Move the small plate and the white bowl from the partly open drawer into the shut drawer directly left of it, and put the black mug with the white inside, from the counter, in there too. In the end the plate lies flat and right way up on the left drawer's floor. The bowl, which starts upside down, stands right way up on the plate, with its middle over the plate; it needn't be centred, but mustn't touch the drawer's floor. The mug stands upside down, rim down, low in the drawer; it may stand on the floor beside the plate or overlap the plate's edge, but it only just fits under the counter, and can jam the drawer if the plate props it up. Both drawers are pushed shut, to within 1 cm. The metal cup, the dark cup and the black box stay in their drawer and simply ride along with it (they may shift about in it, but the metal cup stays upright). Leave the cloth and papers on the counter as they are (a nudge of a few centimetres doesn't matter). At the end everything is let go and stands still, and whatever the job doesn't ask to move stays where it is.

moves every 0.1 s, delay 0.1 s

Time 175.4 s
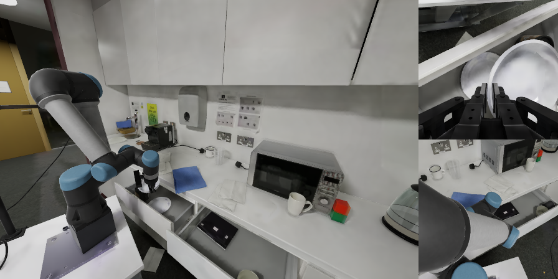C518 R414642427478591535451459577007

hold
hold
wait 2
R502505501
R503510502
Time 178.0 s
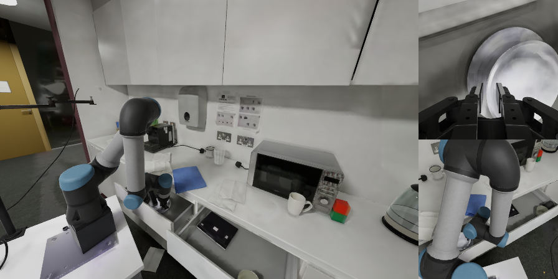C518 R424684440477593530443462573018

hold
hold
hold
hold
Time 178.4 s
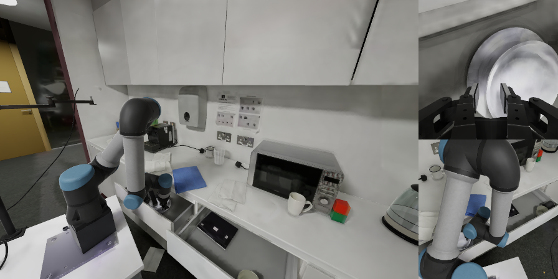C518 R424684440477593530443462573028

R501498499
R502495498
R504487496
R505481494
R506469490500502500500
R505462487
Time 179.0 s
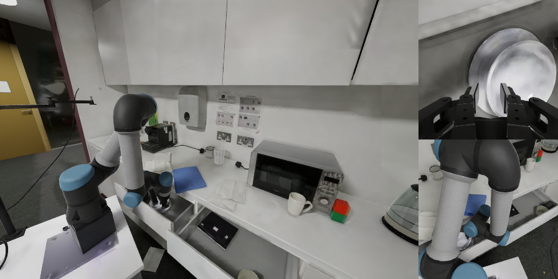C518 R425680438477593530443462573028

R505453482500504499500
R505450480500505499500
R508450472501503496505
R512454466502500494505
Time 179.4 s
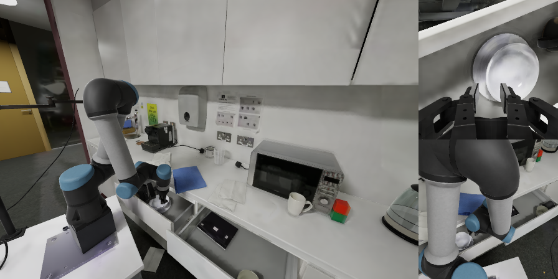C518 R427663432479593531447462576028

R518461454503495490512
R522466448504493487508
R524474442505491484514
R523479441505490483507
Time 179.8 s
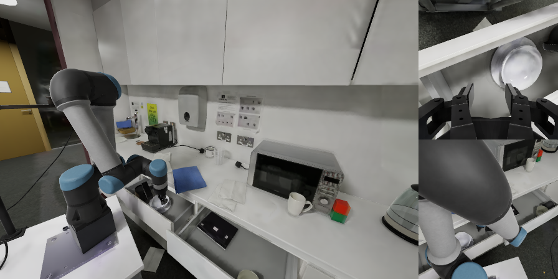C518 R433649415489593534438467571041

R520490440506490481509
R516498439507490479500
R512508440508492478500
R510514440508492477500
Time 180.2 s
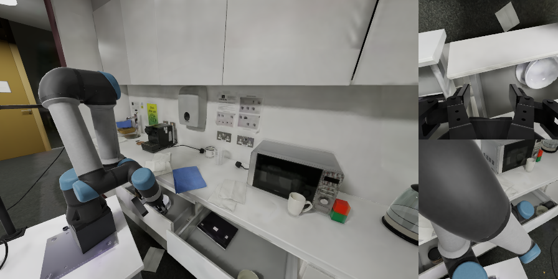C518 R441646393507591541423479560050

R507523450507493480500
R506529459506494482500
R502538477505496488500
R501543486504497491500
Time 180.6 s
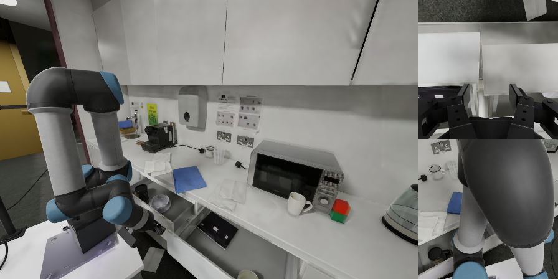C518 R443654375525583550415495552050

R499544496502498495500
R499540498502498496500
R499529500
R499520500
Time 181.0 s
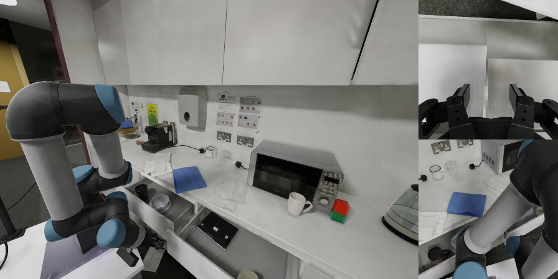C518 R443669373529580553413499549050

R500509500
R500504500
hold
hold
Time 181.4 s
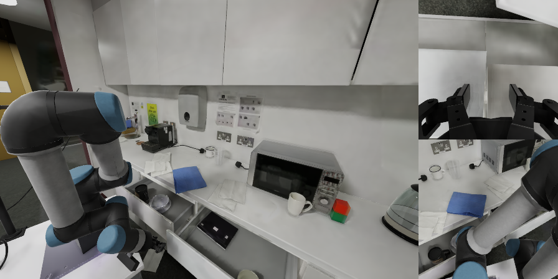C518 R443673373530579553413499549050

hold
R501500501
R502500503
R504500506
R505500508
R506500511
R507500512
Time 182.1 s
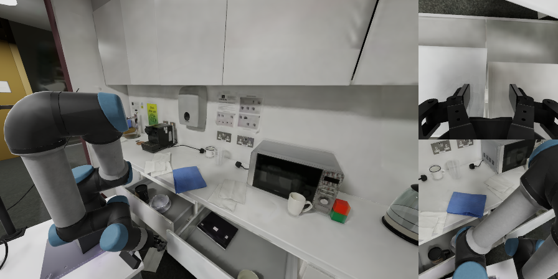C518 R445673375530579553413500549050

R508500514
R508500514
R508500514
R508500514
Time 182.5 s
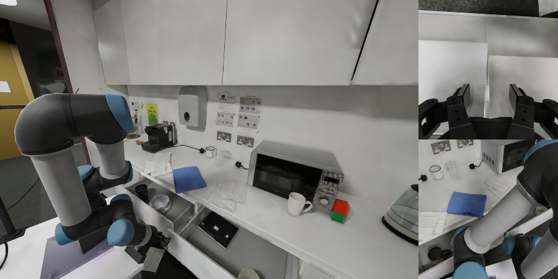C518 R448673379530579553413500549050

R508500514
R508500514
R508500514
R509500515
